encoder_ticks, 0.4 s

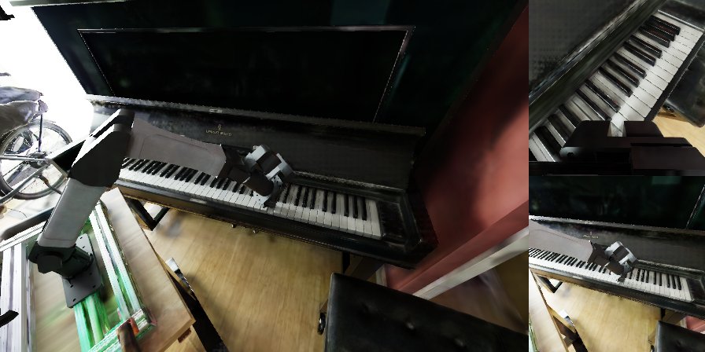R joints -22 137 100 -18 0 0, 510 -205 4, 53 -22 -82, -37 -93 1, 0. Camera 229 -495 537, 48 54 -69, 72 -69 -4
1799,3604,3189,1840,2049,2043,0

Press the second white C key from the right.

1813,3484,3089,1852,2047,2045,0
